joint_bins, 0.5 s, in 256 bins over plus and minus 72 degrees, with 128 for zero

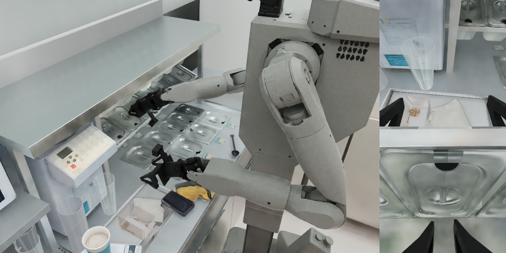R joints -35 -28 56 93 106 21 62, 692 -82 264, 81 -10 -58, 12 99 0, 22. L joints -32 4 2 -125 4 26 1, 439 234 236, 92 -4 -39, -4 -100 1, 89. Camera -34 1020 1061, 30 -77 -56, -93 -36 0

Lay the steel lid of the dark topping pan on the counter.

127 132 128 119 130 124 127 57 128 128 128 128 128 128 128 253
